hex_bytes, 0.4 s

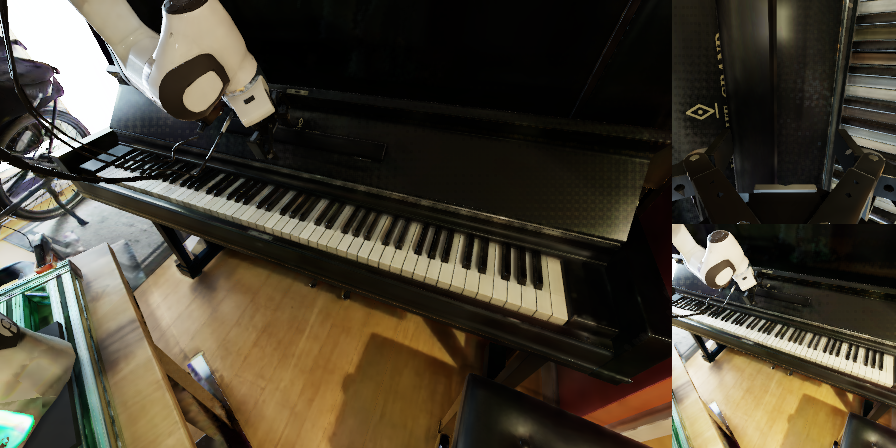R -151 359 653, 18 89 42, -35 46 -81, 88. Camera 476, -4 70 71, 100 5 0

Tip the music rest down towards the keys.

8048A67C5800800800000
